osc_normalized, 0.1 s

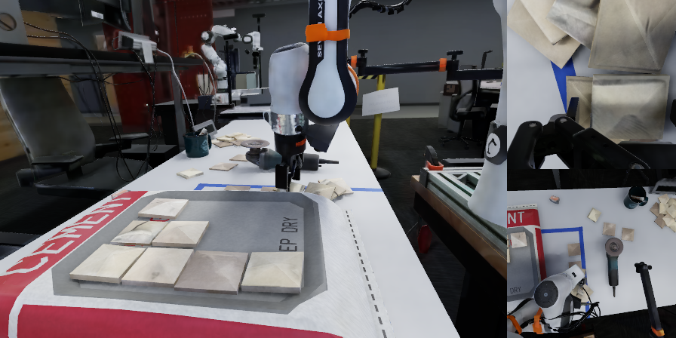R 379 -216 19, 2 -20 -98, 21 96 -19, 89. Camera 307 488 310, 22 -92 -31, -97 -22 -6

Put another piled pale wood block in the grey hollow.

[0.001, -0.001, -0.003, 0.000, 0.000, 0.000, -0.90]
